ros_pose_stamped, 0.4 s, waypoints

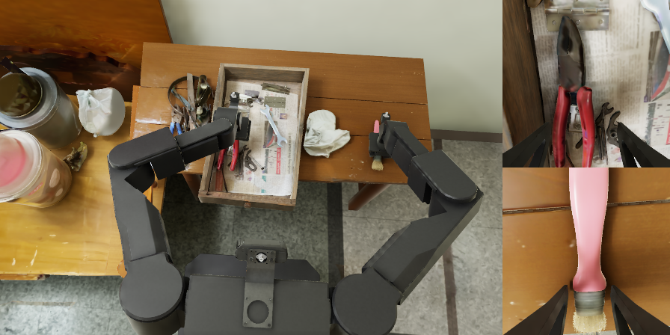R 497 -396 17, -7 -4 -100, -6 -100 4, 41. L 514 90 83, 15 -7 -99, -8 -99 6, 64. Camera 17 23 1231, 32 1 -95, 6 -100 1
right_pose: {position: {x: 0.4969, y: -0.3959, z: 0.0171}, orientation: {x: 0.999, y: -0.030, z: -0.034, w: 0.019}}
right_gripper: {position: 0.0408}
left_pose: {position: {x: 0.5136, y: 0.0901, z: 0.0831}, orientation: {x: 0.996, y: -0.037, z: 0.076, w: 0.034}}
left_gripper: {position: 0.0641}

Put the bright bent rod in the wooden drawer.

right_pose: {position: {x: 0.4971, y: -0.3976, z: 0.0519}, orientation: {x: 0.999, y: -0.029, z: -0.036, w: 0.020}}
right_gripper: {position: 0.0441}
left_pose: {position: {x: 0.5105, y: 0.1241, z: 0.1203}, orientation: {x: 0.996, y: 0.020, z: 0.060, w: 0.058}}
left_gripper: {position: 0.0143}
